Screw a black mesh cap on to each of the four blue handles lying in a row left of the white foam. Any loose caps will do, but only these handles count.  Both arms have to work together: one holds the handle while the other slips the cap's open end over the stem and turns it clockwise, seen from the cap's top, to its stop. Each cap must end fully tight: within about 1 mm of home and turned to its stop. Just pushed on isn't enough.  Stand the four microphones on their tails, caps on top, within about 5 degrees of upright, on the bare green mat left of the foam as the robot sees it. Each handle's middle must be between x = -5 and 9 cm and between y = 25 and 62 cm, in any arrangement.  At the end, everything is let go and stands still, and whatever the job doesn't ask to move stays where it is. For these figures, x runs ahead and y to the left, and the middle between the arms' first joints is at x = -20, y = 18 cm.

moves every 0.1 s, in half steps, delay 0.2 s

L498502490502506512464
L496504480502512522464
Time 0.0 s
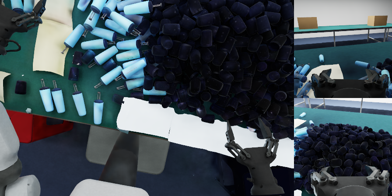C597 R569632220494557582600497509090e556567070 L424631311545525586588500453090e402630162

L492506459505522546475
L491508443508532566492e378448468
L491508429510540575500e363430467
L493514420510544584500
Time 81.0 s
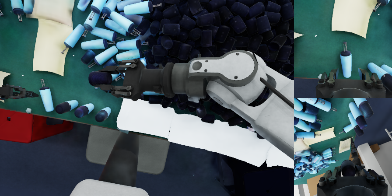C597 R467615249408540502484466407036e600540198 L400661232531593480595470508053e363509223

hold
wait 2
L507512503494502503500
L513524504491502506500
L524544508487504508500
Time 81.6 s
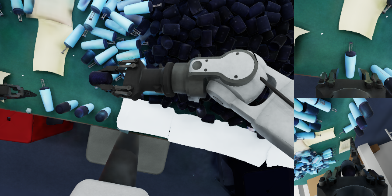C597 R467616249408540501484466407036e600540198 L397664231531593478595472515053e367510228

L529558503485504509500e565554577
L526558497491504506500e552552561
L514554489
L508538488
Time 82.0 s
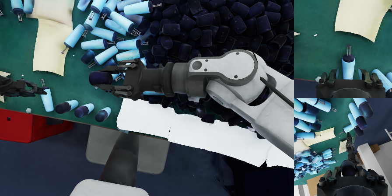C597 R467616249408540501484466407036e600540198 L402673232526592469596478516053e374518238

L507522493
L504510499500500500460
L500504502500500500460
L500500502500500500460
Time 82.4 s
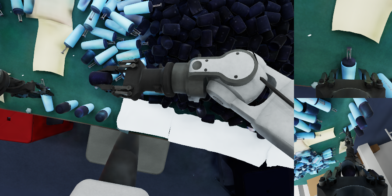C597 R467616249408540501484466407036e600540198 L404679230525592468597479516048e377524242

L500500502500500500467
L500486502500500500467
L500470502502500500467
L511442506508516499490
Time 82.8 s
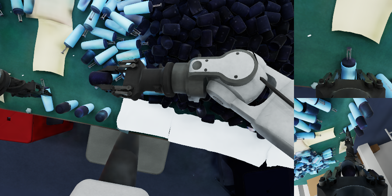C597 R467616249408540501484466407036e600540198 L404679230525592468597479516034e377523242

L524422510512532498490
L548412526522560496490
L559412532530580496490e568400485
L576412536533590494490e580400481
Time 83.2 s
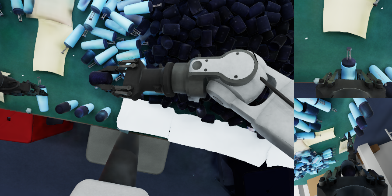C597 R467616249408540501484466407036e600540198 L406667233519594471598479496034e380512239

L575414531534596496490
R486504501 L573418529530596498490
R474510501 L571420529529598501490
R453516499 L566428528527594503490
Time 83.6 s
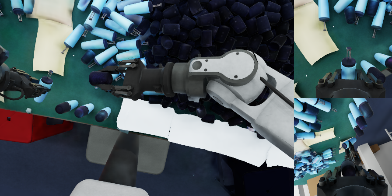C597 R467616249408540501484466407036e600540198 L417652241508598484577484438034e393494235

R438520497 L561434523525586503490
R444518494 L543452514518562501490
R456514494 L528468507510538500490e489482476
R478506500 L513486502504516501490e480498492
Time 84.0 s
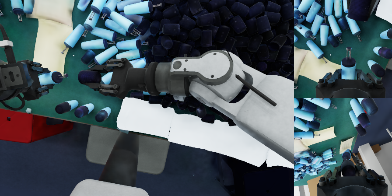C597 R460619249409541502483466408036e595541204 L430637249500600503518503402034e406480226

R492500500 L508496500
hold
R498496500
R498496500
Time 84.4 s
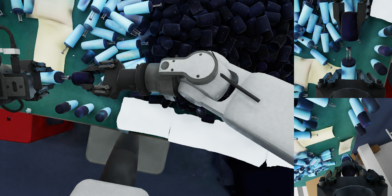C597 R455621249409541501484466408036e592543207 L433633250501600508502508400034e405478223

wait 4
R486506501
R472514501500502500490
R451522499
R438528497
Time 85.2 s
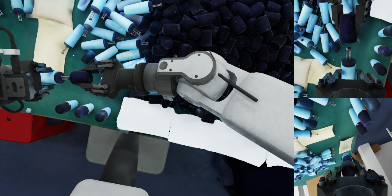C597 R454621249408540502483466408036e592544208 L433633250501600508502508400034e405478223

R446524496
R458518496
R473512499
R480508500
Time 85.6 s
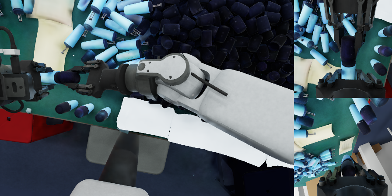C597 R443626249408540502482466408036e585548215 L433633250501600508502508400034e405478223

R488504500460518502490
R494504499417536501490 L506500499
R498502498407542503490 L512498498
R498502500407542503490 L512498498
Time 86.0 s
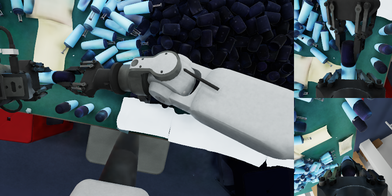C597 R440627249408540502478454414036e583550216 L432633250499600508502508400034e405478223

R498500500405542504490 L512498498
R498500500407542501490 L512500498
R498500500407542501490 L512500498
R500500498407540503490 L512500498
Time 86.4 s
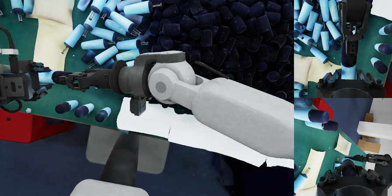C597 R440627249408540503460409487036e585555214 L432633250499600508502508400034e405478223

R500500498407540503490 L507500497
R498500500407542501490 L504500497
R498500500407542501490 L504500497
R500500500407542503490 L506500499
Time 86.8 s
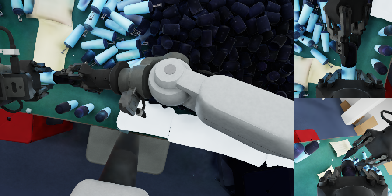C597 R440627249409541503470427561036e586557213 L433633250500600508502508400034e405478223

R500500500407542503490 L504500499
R498500500407542503490
R498500502407540503490
R498500502407540503490
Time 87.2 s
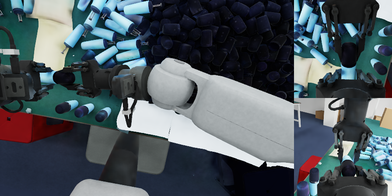C597 R440627249409541503498488599036e587559212 L433633250500600508502508400034e405478223

R498500502407542503490
R500500500500500500490
R500500500500500500490
R500500500473512499490
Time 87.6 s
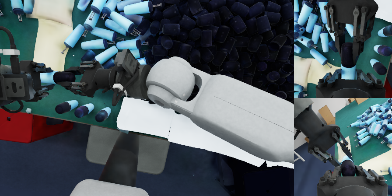C597 R440627248409541502524549584036e588563210 L433633250501600507502507400034e405478223

R498500500490504500490
hold
hold
hold
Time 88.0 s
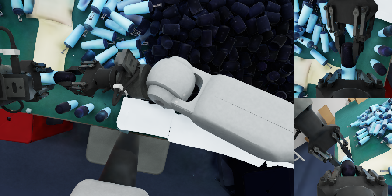C597 R440627249409542502524549584036e588564210 L433633250501600507502507400034e405478223

hold
R498500500490506502490
R498500500478510502490
R500500500500500500490
R500500500500500500490
R500500498494502499490
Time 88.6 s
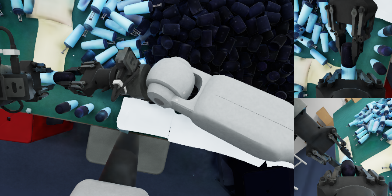C597 R440627249409541502526554580036e588564210 L433633250501600507502507400034e405478223

hold
hold
hold
R500500498500500500518
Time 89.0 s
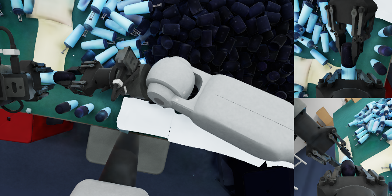C597 R440627249409542502527555579036e588564210 L433633250501600508502508400034e405478223

R500500498500500500518
R500500498500500500516
R500500502500500500505 L496500499
L496500499
L496500499
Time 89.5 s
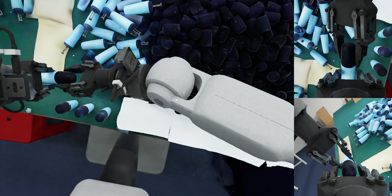C597 R440627248409542501526555579052e588564210 L434633250501600508502508400034e405478223

hold
R522492500
R541482500
R578468504 L487514496507496493490
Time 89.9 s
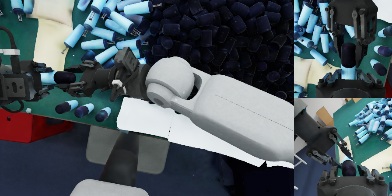C597 R440627248409542501526555579052e588564210 L433633250501600508502508400034e405478223

R604458503 L477528494511490484490
R618454508 L453558476517476470490
R616454509 L436582473527466458490
R591464507 L426590451526456452490e318626486
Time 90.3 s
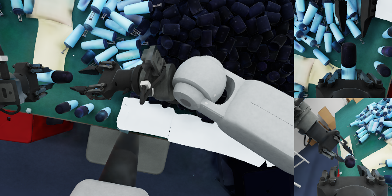C597 R452621247409541500525556579052e596559201 L431635250506599513505513401034e399480223

R567474508 L428586451525454450490e322648462
R533488502 L447564447524446453490
R513498502 L458546449520438455490
L481528444518436454490
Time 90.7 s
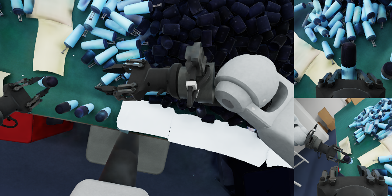C597 R471613248409541501526555579052e605552188 L418652246534582546544529415034e361507218

Re499484504 L484520446518434454490
Re499482504 L490518447520436454490
L488522449520438455490
R498498498 L489534461518454468490
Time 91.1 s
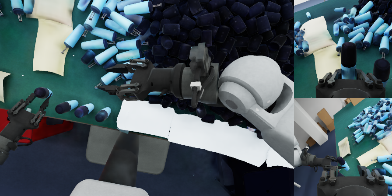C597 R472613248409541502527555579052e606551188 L415656238532563571582519445034e342534202

R498498500 L489544474516470479490
L490542490512486490490
L491540496508496499490
L494524503
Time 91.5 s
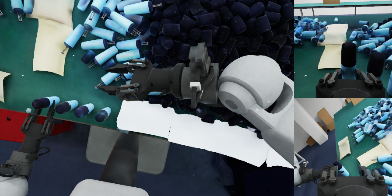C597 R472613248409542501526555579052e605550188 L414663230519543588598500479034e337562171

L496516499
L500506500
Re499490504 L500502500
Re499490504
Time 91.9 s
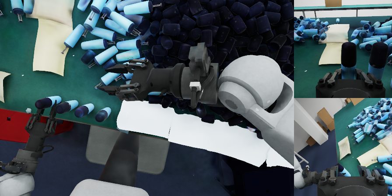C597 R472613248409542501526555579052e605550188 L413667230518541589598501480034e338568166

hold
hold
hold
L500500500500500500521
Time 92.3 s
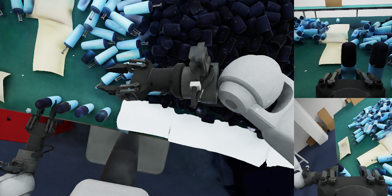C597 R472613248409542501526555579052e605549189 L413667230518541590598501480034e338568166

L500500500498500500521
L500500500498500500518
L502498500500500500505
hold
hold
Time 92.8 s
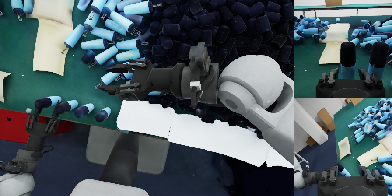C597 R472613248409542501527555579052e605549189 L413667230518541589598501480053e338568166

hold
L497496493
L495490485
L493478463
L492468445496502499500
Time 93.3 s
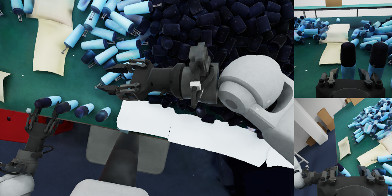C597 R472613248409542501526555579052e605549189 L413666229518541589598501480053e338567166

L489464433488502500500
L490458435484500503500e491444536
L497466450486500501500e495458529
L500476467490500500500
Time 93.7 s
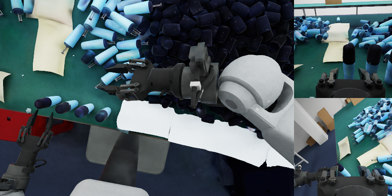C597 R472613248409542501526555579052e605549189 L410660218518545587598501479053e336559171

L499488484
L503496493
hold
hold
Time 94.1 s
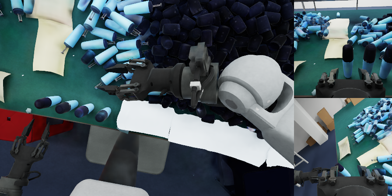C597 R472613248409542501526555579052e605549189 L410656213517550585598500480053e336554176

hold
hold
hold
hold
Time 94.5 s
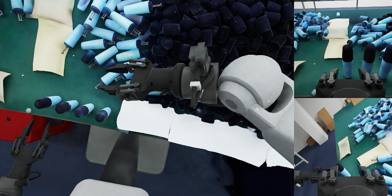C597 R472613248409542501526555579052e605549189 L410656213518550585598500480053e336554176

hold
hold
hold
hold
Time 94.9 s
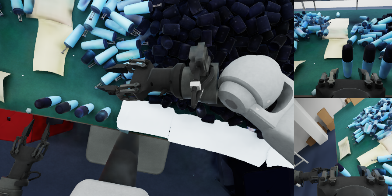C597 R472613248409542501526555579052e605549189 L410656212518550585598500479053e336553176

hold
hold
hold
hold
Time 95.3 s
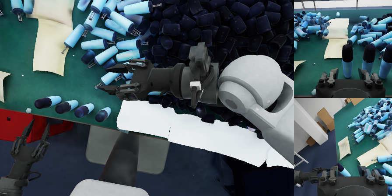C597 R472613248409542501526555579052e605549189 L410656212518550585598500479053e336554176

done
